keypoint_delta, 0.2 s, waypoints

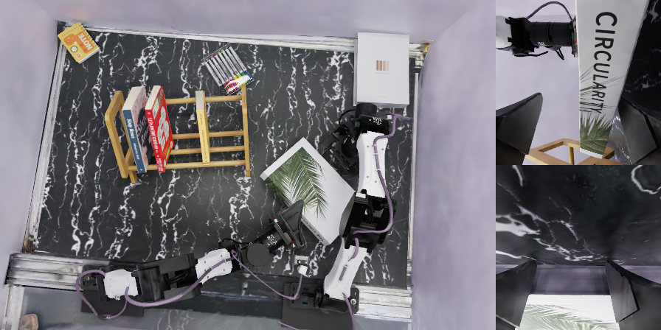R 247 1220 157, -16 98 -15, 68 0 -74, 81. L 132 1138 29, 82 10 56, -9 99 -4, 90. Camera 1231, 0 99 13, 100 0 0

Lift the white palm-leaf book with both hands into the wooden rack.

R498500496503500497497500503 L533491509460540502488560534
